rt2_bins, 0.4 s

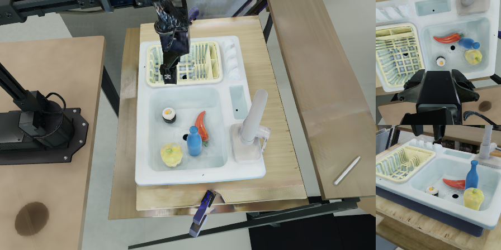R 320 17 173, 3 -6 -100, -14 -99 5, 51. Camera 347 -316 563, -1 47 -88, 100 -5 -3

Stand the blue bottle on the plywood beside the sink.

0 138 85 114 132 137 127 54
